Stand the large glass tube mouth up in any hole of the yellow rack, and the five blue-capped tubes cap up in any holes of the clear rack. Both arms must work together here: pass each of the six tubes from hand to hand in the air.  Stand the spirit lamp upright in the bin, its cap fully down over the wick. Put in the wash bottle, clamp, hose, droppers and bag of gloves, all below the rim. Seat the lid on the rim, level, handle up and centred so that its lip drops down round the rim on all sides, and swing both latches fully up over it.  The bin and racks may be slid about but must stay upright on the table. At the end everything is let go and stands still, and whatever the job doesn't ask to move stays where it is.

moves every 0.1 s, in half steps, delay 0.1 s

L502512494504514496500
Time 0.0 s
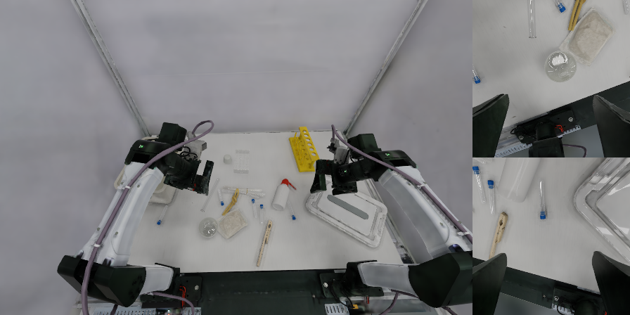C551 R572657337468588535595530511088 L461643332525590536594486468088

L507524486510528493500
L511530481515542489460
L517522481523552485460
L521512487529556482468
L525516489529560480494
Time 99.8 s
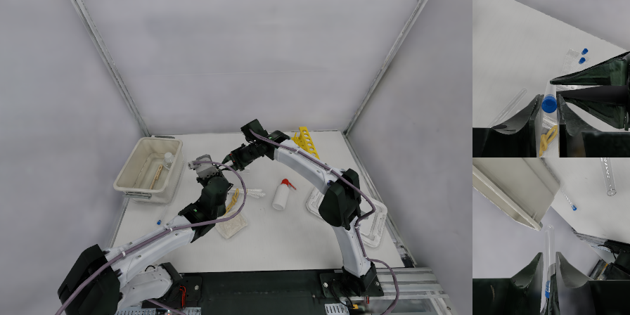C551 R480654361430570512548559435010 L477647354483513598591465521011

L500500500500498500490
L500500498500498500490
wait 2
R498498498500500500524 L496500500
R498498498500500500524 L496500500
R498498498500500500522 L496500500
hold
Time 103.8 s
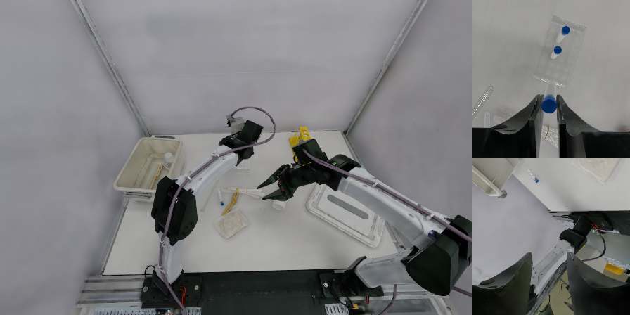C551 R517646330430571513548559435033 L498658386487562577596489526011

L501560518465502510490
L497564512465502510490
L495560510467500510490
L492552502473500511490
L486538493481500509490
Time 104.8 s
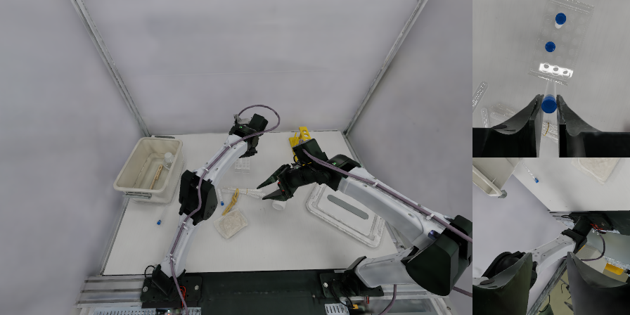C551 R517646330430571513548559435033 L502668391485577562597499524011

L485530511
L487532511
L491530514
L493530516
L493528516
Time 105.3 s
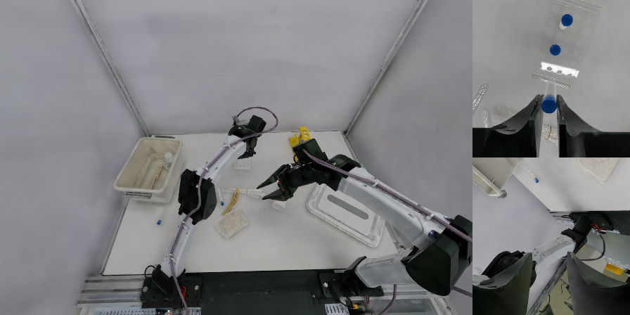C551 R517646330430571513548559435033 L500671391484577561597500525011

L493524514
L493522512
L494522508
L494520508
L494520506
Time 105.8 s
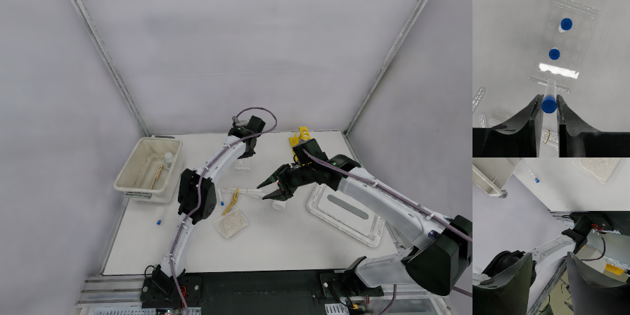C551 R517646330430570513547559435033 L500672392485577562597499526011

L494518506
L494518506
L496512504
L498510504
L498508500
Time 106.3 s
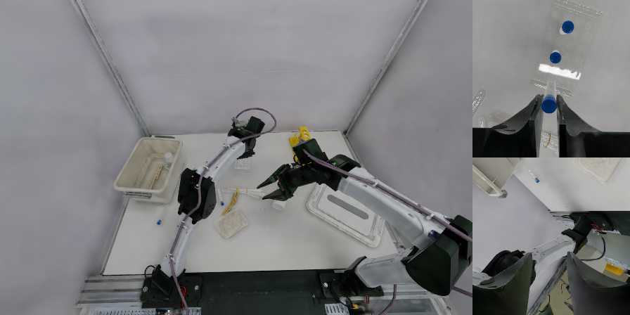C551 R517646330430570513547559435033 L499673393484577562597499526011

L498504500
hold
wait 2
L498504500
L496508502
L494514502
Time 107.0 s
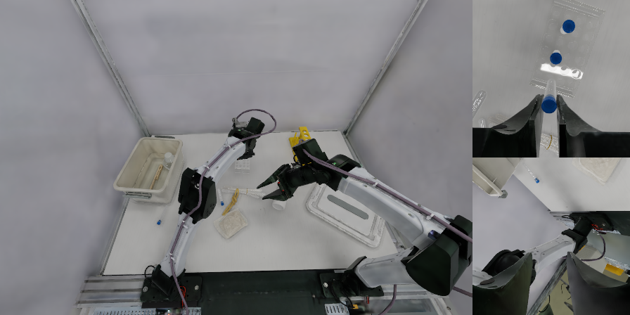C551 R517646330430570513547559435033 L499674393484577561597500525011

L492510504
L494504504
L496498504
L500492504
L502488504506500496490
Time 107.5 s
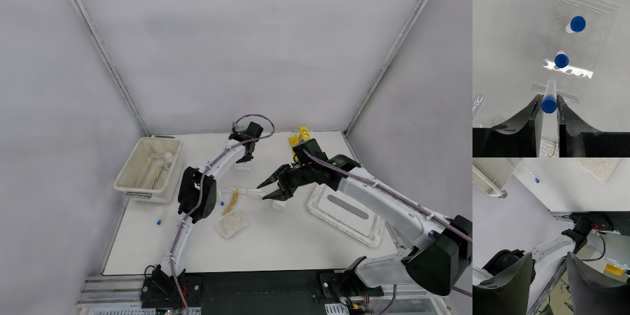C551 R517646330430570513547559435033 L498681393482578559597502525011

L502486504506500496490
L502490504506500496490
L502500504506500496490
L502508504506500496490
L502502504506500496490
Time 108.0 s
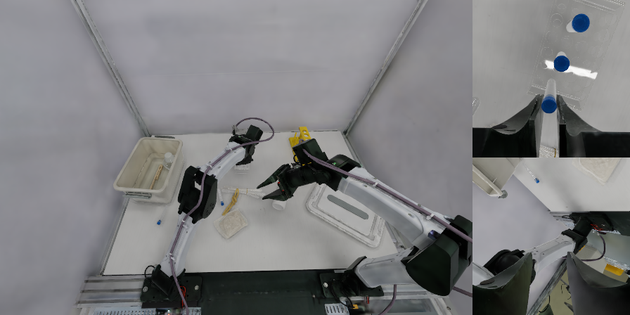C551 R517646330430570513547559435033 L498685393482578560597502525011

L502500500
hold
L500500496
L498500494
L498500492
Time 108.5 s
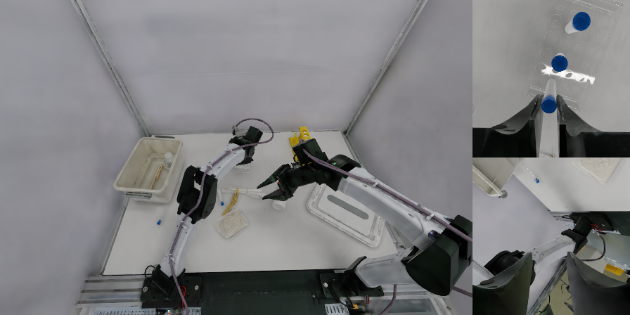C551 R517646330430570513547559435033 L498685395483576562597501525011

L498502492
L498500492
L498500492496500498516
L498500492496500498516
L498500492496500498514
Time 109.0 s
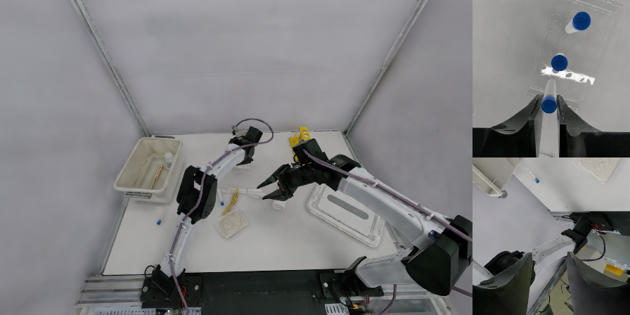C551 R517646330430570513547559435033 L498686394483577562597501525018

L500492496
L504486502
L504484504
L504484504
L504436504
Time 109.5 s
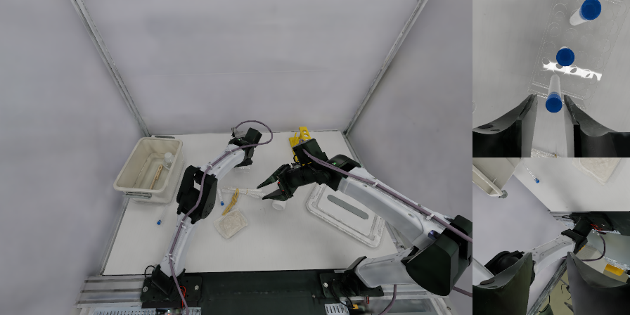C551 R517646330430570513547559435033 L498688393483578560597502525025

L504388504
L506386498510504495500
L507418486514510493500
L496476464508514496500
L502486470512518495500
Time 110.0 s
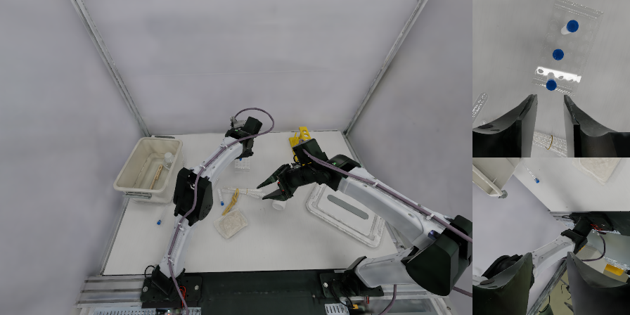C551 R517646330430570513547559435033 L498673392486576563597498524025

L513478483523522491500
L519472489529524488500
L519474487533524488500
L521474489533524488500
L523482489533526490520
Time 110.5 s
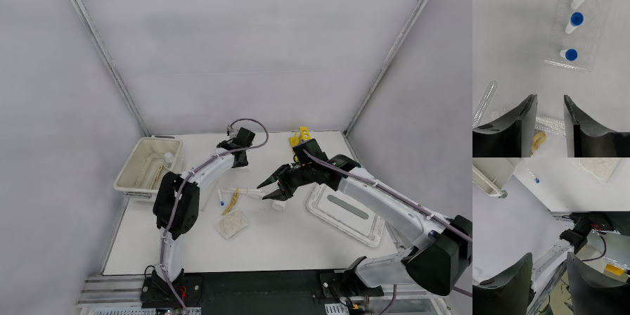C551 R517646330430570513547559435033 L494675384493574566599495516025

L523488487531528490520
L523492481529530492515
L525494479529530492500
L524498467524536495500
L525506453520542499500
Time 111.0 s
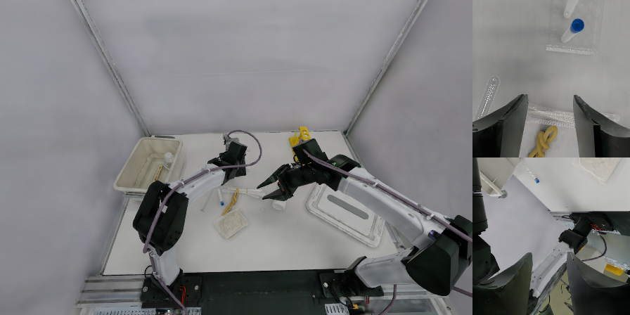C551 R517646330430570513547559435033 L492678376505567574600490502046

L526504457518540501500
L527508451508542506500
L525512449501544510500
L519520441489546515500
L516528437483544517500
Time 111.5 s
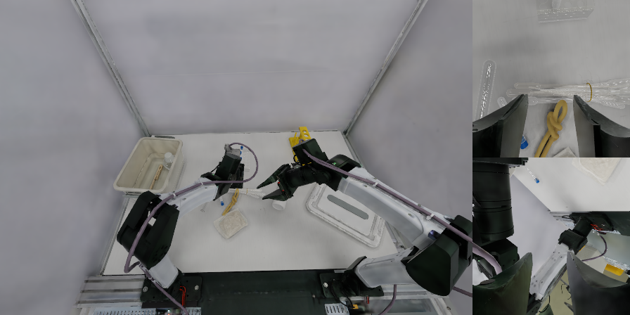C551 R517646330430570513547559435033 L492682365517567572598493483046

L515524451485534515500
L511528449481532515500
L509526448479530515500
L507524450477528515500
L508516462483524511500
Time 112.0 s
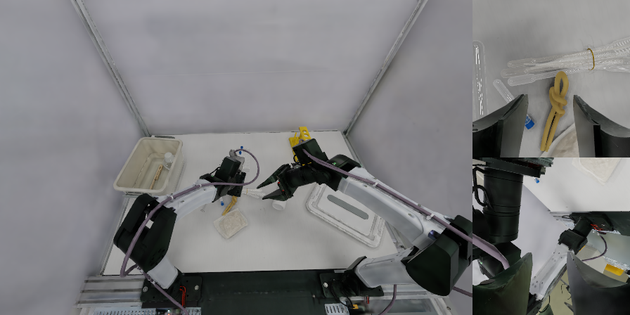C551 R517646330430570513547559435033 L492686358522575562595498469046

L514508471487522509500
L517500479490520507500
L519498483490518505500
L519500485490518505500
L517506483490518505500
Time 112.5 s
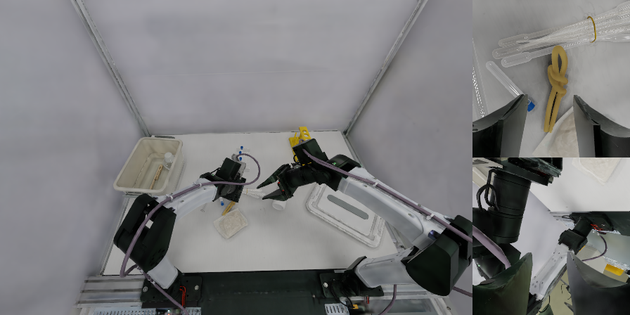C551 R517646330430570513547559435033 L490688351521583551592500461046

L515510481488518507500
L517512485490516505500
L519510491494514504500
L518510497496512502500
L518508499498512502500
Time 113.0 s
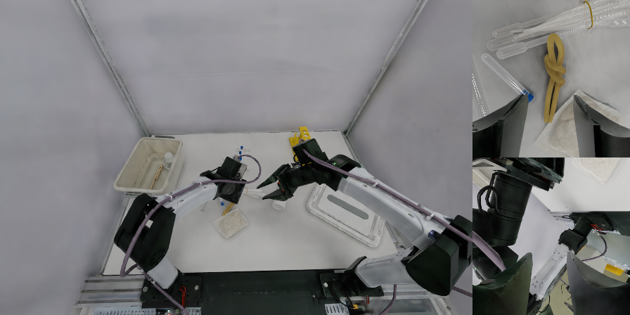C551 R517646330430570513547559435033 L490688348521586546591500458046

L518508501498510502500
L518508501500510502500
L518506501500508500500
L512504501
L508498504
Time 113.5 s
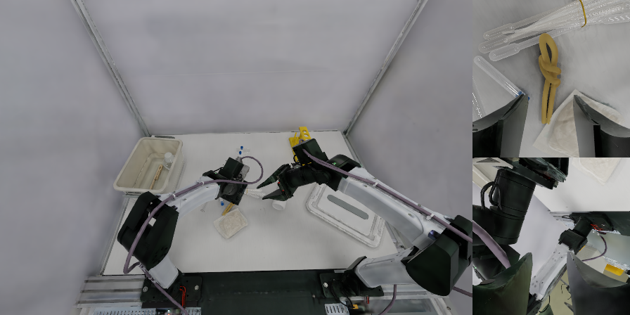C551 R517646330430570513547559435033 L491690348522587543589500454046

L504496506
L502496506
L502498506
L502498504
L502498504
L500498504
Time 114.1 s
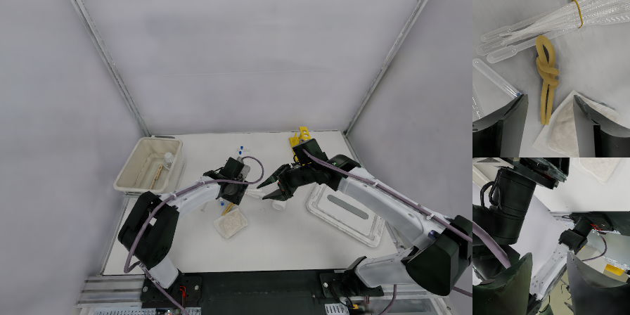C551 R517646330430570513547559435033 L492690348523587543588500453046

hold
hold
hold
hold
L494516506500502500500
L491534510
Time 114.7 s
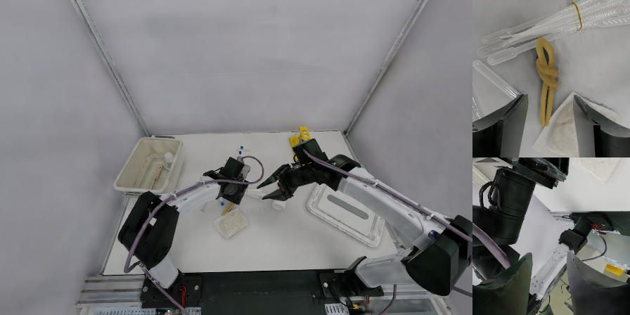C551 R517646330430570513547559435033 L492689348523587544588500453046

L492550508
L490566499
L484562491496502504500
L485552489496500504500
L486536493
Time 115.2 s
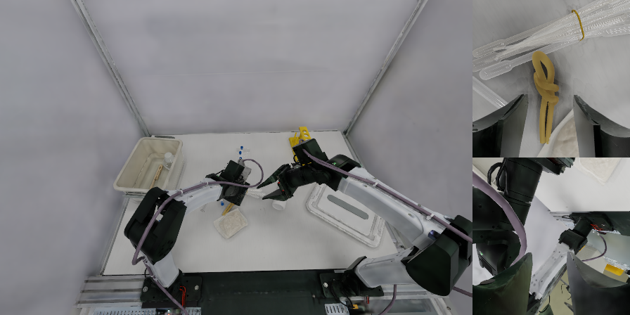C551 R517646330430570513547559435033 L493696350525586544587500451046

L488528493
L485526489
L483528485494500504500
L481526483494500506500
L481526483494500506500
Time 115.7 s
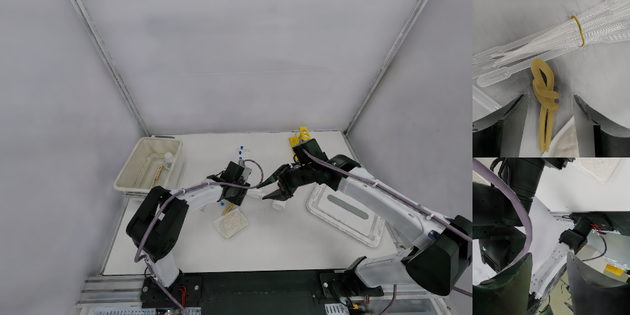C551 R517646330430570513547559435033 L494697351526585546587500451046

L481526483494500506500
L481524483494498504500
L483522485494498504460
L488512493496498502460
L496504498498500502467
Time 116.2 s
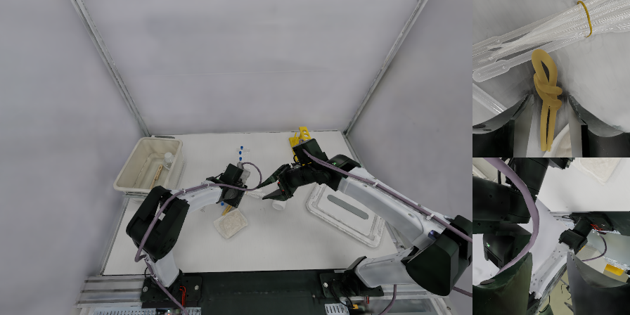C551 R517646330430570513547559435033 L492700349524586544587500451033

L500502500500500500482
L500502500500500500482
L500500500500500500482
L498486500
L500472500
L484432503500496500490
L470390506500490500490
L443360513500486500490
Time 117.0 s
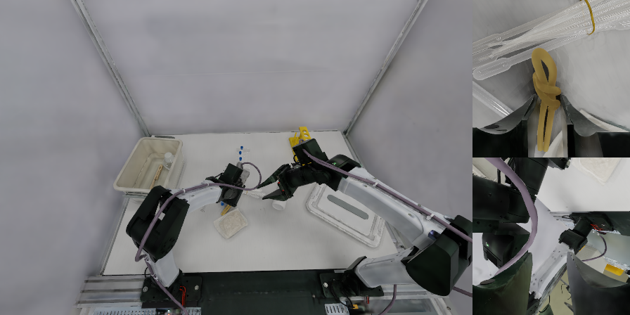C551 R517646330430570513547559435033 L492700349524587543587500452019

L431340522504484498490
L413350521504484498490
L401372513500486500490
L394392504496488502490
L392398504496490502490
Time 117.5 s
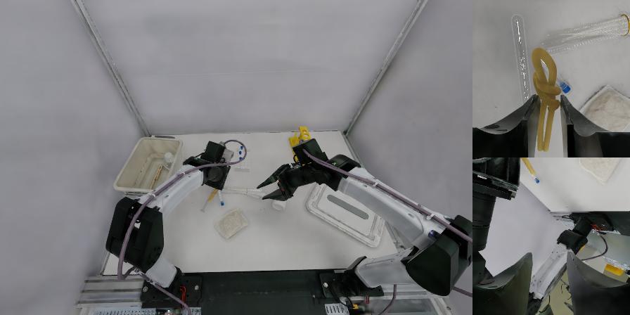C551 R517646330430570513547559435033 L475676356518586548593501464019

L404406505498494500490
L416412503500496498490
L428420500500498498490
L432426500500498498490
L432430504500498498490
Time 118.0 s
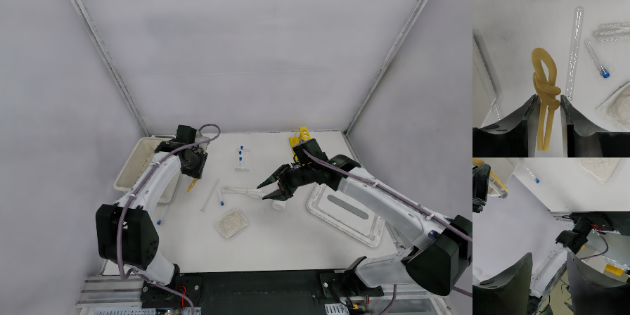C551 R517646330430570513547559435033 L455664360512587548596501473019

L429438508500498498490
L429448508498498498490
L429456508496498498490
L429456508498498498490
L427458510498496498490
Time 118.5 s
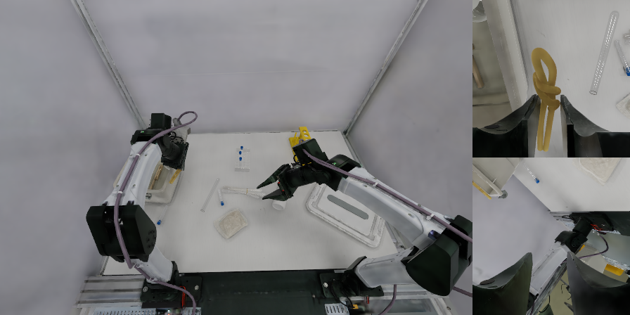C551 R517646330430570513547559435033 L438655364509587549598501480019

L427460512500496498490
L427464512498496498490
L427474512498498498490
L429482512498498498490
L435488510500498496490
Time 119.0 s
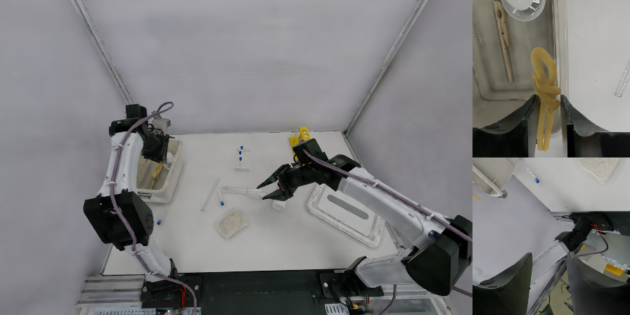C551 R517646330430570513547559435033 L420651369505587549599502487019

L458488506
L474496505502500496490
L488502503
L492506506504500498490
L490512507
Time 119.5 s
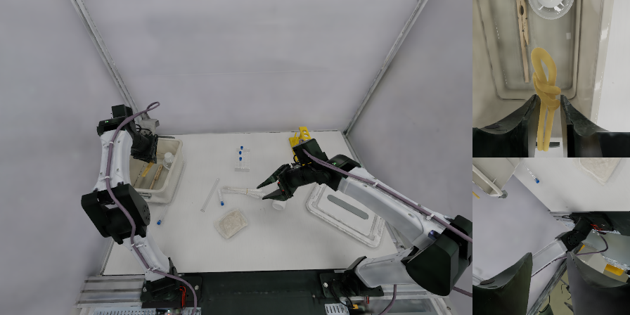C551 R517646330430570513547559435033 L411653370504588548599501490019

L490516507
L492512508
L493510510504500498490
L495510510
L496512508
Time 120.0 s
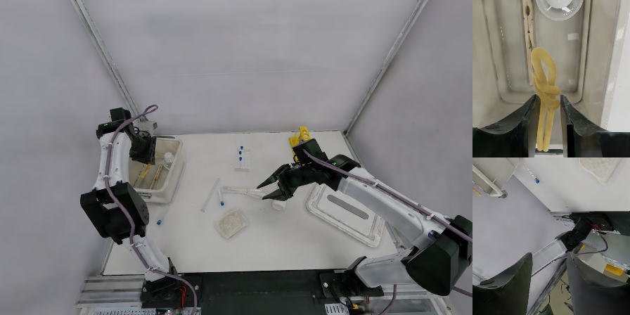C551 R517646330430570513547559435033 L408656371503587549600501491019

L496510508502500496490
L500504506
L504500504
L506496504
L508494504
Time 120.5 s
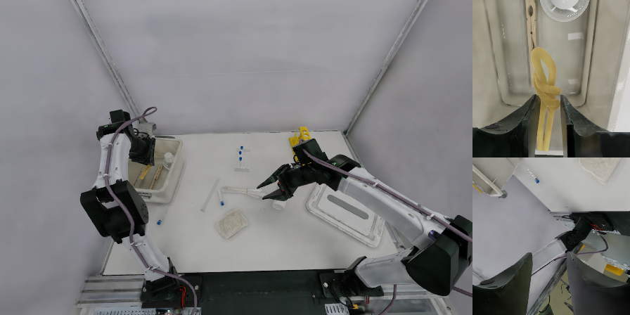C551 R517646330430570513547559435033 L406658371503588548600501492019

L508494502
L506494502
L504496502
L504496502
L502496500
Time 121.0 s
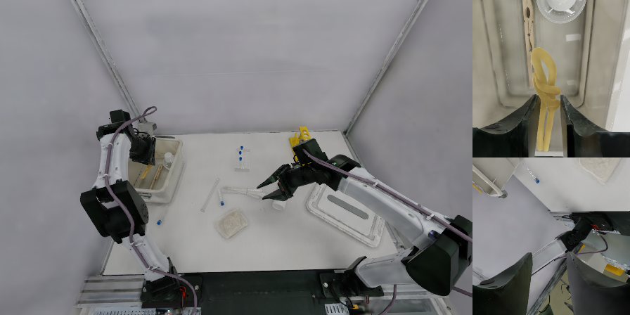C551 R517646330430570513547559435033 L407658372504587549600500491019

hold
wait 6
L500528500
L500556500
L500582500
L498556506
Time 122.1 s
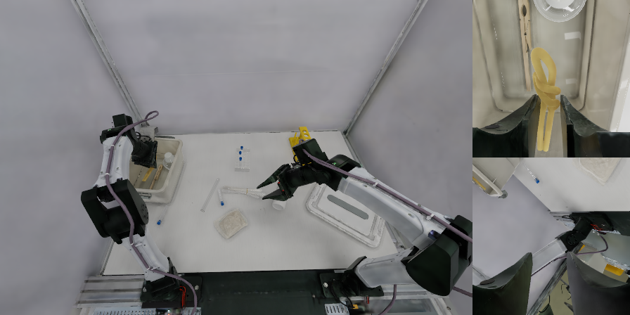C551 R517646330430570513547559435033 L407665371506588547600498491019

L493544516510500505490
L491544522514500507490
L493564516512500505490
L495546510508500504490
L493544516510500505490
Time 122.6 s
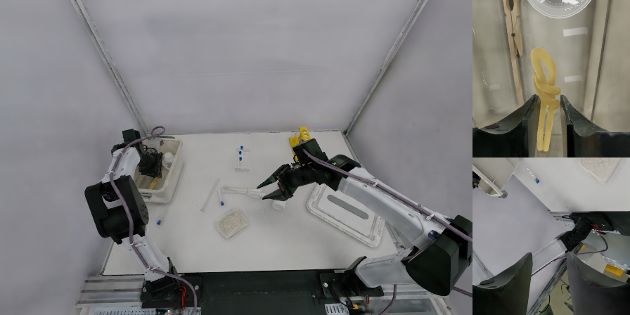C551 R517646330430570513547559435033 L408681370506589545600498491019

L491548522512500505490
L493574516508500504490
L495560510
L495554514
L493550514
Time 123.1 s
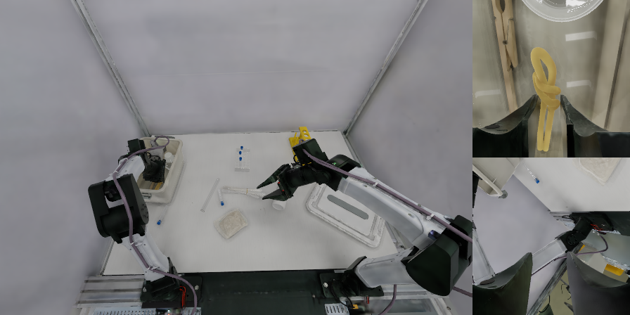C551 R517646330430570513547559435033 L407690370505587549600499491019

L495546510
L498546504
L498534502
L500526502
L500520502
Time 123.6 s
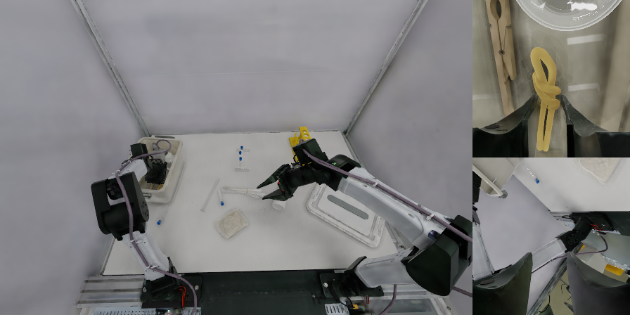C551 R517646330430570513547559435033 L407696372504586550600500491019

L500520500
L500522496
L502522496
L502522494494500498519
L502520494494500498519
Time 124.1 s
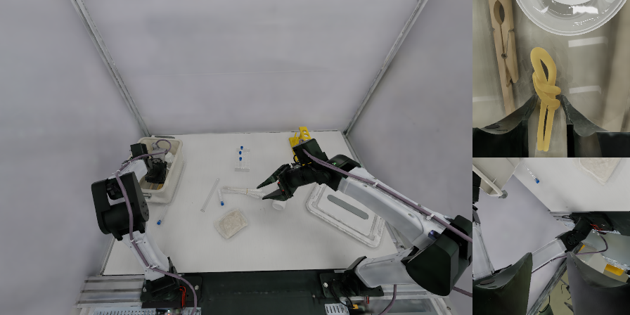C551 R517646330430570513547559435033 L407696373504586551600501491019

L502518494496500498517
L500510496
hold
hold
hold
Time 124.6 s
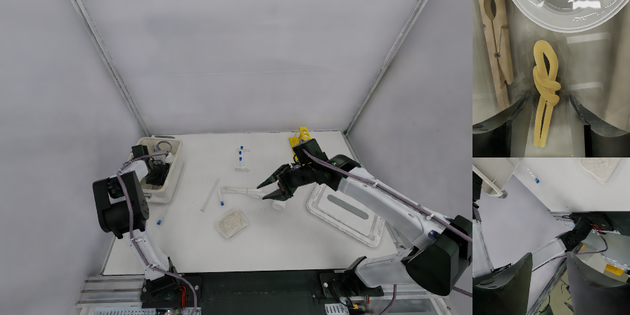C551 R517646330430570513547559435033 L407698372505587550600500491036

L500472502
L500444500
L500404500
L498362504
L498330506
L500358498
L505362486
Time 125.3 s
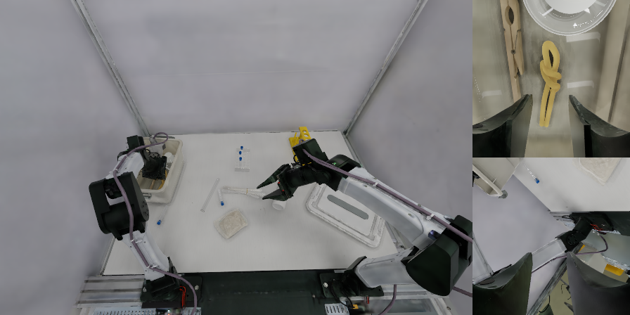C551 R517646330430570513547559435033 L406685374505587550600500491036

L509368476
L509354478
L515340481498514500500
L525348475496530500500
L558380465490546499500
